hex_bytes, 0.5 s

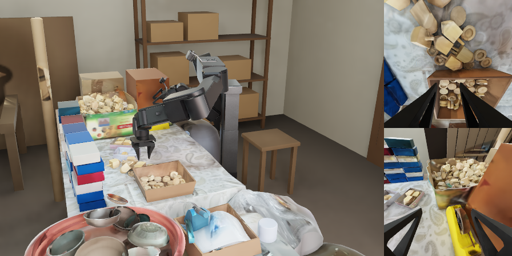R -216 620 2173, -93 37 -8, -10 -3 99, 99. L -215 712 1577, 0 100 -1, 93 0 36, 43. Base. Camera 816, 0 34 94, 100 0 0

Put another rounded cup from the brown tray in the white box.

80080080080080080001D4758758197EB81D6A08E2800800800
